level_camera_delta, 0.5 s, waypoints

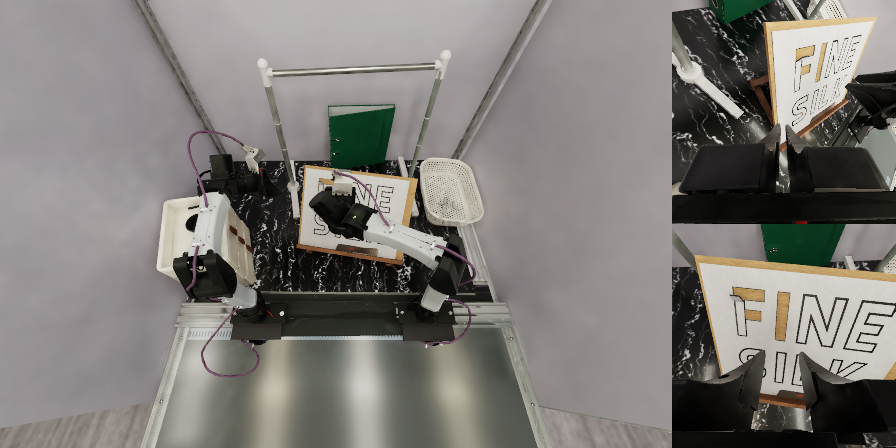R 2 685 494, 5 40 91, 100 0 -5, 42. L -218 676 537, 73 45 51, 68 -45 -58, 4. Camera 959, -2 86 51, 100 2 0

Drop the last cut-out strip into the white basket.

R418500547516516498501 L499502502499499500501
